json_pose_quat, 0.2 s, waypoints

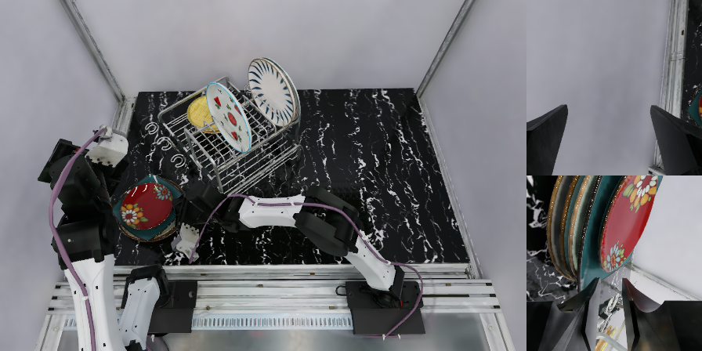R 237 270 96, 14 82 -56, 3 56 83, 19. L 210 429 361, 84 47 -26, 14 -66 -74, 86. Camera -169 11 963, 50 1 -86, 0 -100 -1
{"right": {"position": [0.237, 0.270, 0.096], "rotation": [0.055, 0.046, 0.881, 0.468], "gripper": 0.019}, "left": {"position": [0.210, 0.429, 0.361], "rotation": [0.389, -0.779, 0.143, -0.470], "gripper": 0.086}}

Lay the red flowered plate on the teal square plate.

{"right": {"position": [0.237, 0.270, 0.124], "rotation": [0.055, 0.042, 0.872, 0.485], "gripper": 0.021}, "left": {"rotation": [0.390, -0.779, 0.144, -0.469], "gripper": 0.087}}
